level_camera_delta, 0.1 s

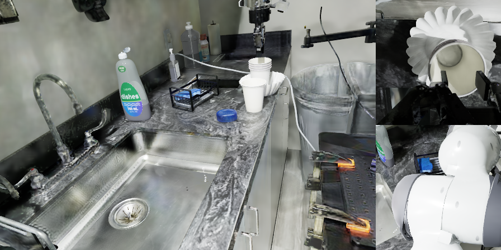R 249 260 1020, 1 100 0, -37 0 -93, 42. Camera 428, -7 47 88, 99 15 0

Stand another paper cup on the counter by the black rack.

R500508500500500500501
